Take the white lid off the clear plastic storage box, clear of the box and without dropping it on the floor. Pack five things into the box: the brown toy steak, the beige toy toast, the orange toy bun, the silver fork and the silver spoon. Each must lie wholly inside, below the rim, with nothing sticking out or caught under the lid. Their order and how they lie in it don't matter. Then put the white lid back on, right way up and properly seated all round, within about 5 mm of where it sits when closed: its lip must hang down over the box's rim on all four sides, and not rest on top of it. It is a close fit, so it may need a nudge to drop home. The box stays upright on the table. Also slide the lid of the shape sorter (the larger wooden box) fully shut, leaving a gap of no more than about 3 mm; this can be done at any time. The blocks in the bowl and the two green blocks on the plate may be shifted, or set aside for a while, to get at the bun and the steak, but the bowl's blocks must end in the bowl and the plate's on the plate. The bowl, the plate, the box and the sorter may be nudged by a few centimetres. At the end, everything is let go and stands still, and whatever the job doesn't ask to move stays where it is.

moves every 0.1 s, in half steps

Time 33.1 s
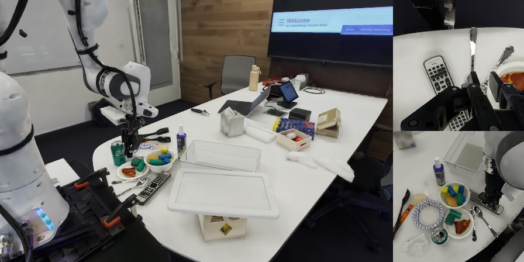C526 R430616427477596483435498576021e417456379

R485582508
R491588505
R496596504
R496578502
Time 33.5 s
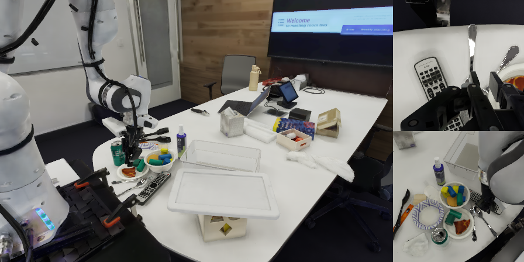C526 R429627428477596483435497576021e422463388

R498582500
R500578500
R502576500
R504570498
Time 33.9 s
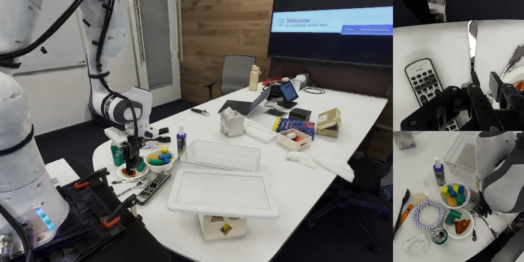C526 R428639428476596483436497577021e428472396

R504558496
R506550497
R506540497
R506534497
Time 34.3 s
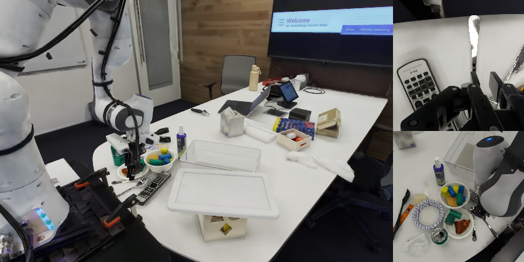C526 R428646429475595483437497577021e431477400

R507530495
R505528494
R505528492
R505528492496496496500
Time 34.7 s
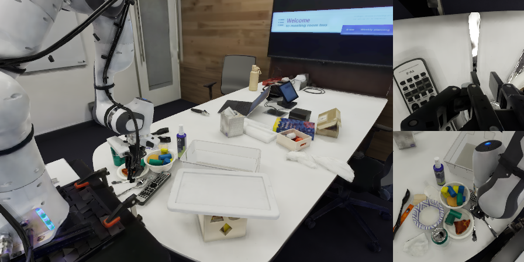C526 R428649429475595483437497577021e432480402

R507524493496496496500
R507518493496496496500
R507512493
R507508493
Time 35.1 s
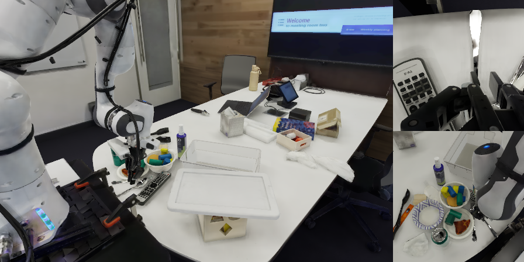C526 R428651429475595483437497577021e432482403

R507506493
R505504492
R502502496
hold
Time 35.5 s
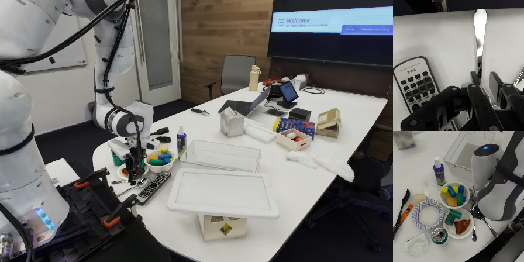C526 R428651428477596482435499576021e431482404

hold
hold
hold
R498506498
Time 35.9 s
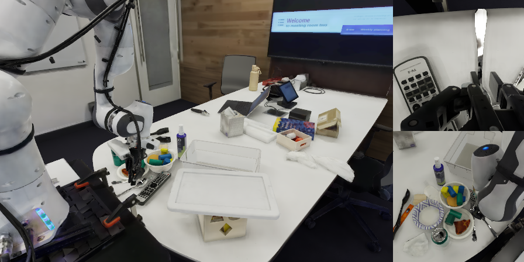C526 R428651428477596481435499576021e431482404

R496512498
R494514497
R494518497
R494520497
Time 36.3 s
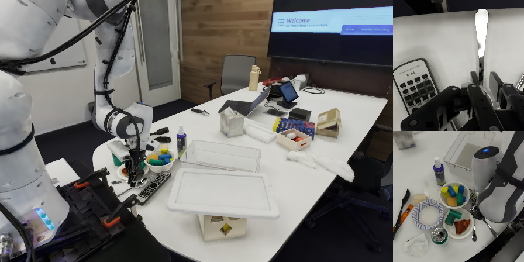C526 R428653427477596481435500576021e431483405

R494518499
R494518499
R496520502
R498518502
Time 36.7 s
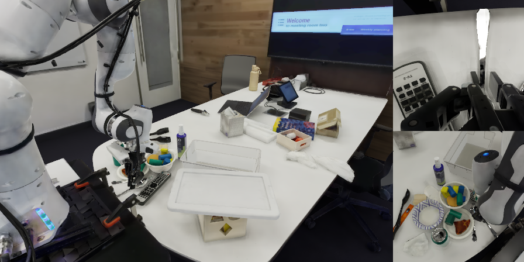C526 R427656427477596481435500576021e432486407

R498516502
R498516502
R500514502
R500514502
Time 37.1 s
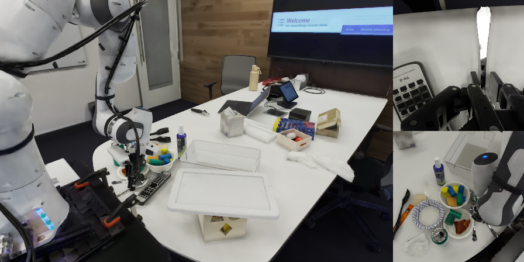C526 R427658427477596481435500576021e432488408

R500514502
R500514502
R500500500
hold
R500498500
R500496498
R500494498
R500492498
R500492498
